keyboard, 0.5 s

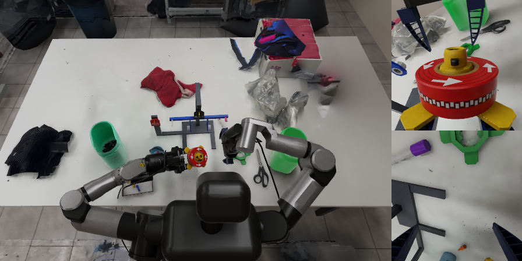R 115 1029 504, -21 94 26, 12 29 -95, 102. L -19 1033 461, 89 34 30, 15 41 -90, 44. Camera 1157, -1 86 51, 100 1 0

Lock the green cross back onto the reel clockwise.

R> d44 f30 w14 k11 e35 j2 L> x24
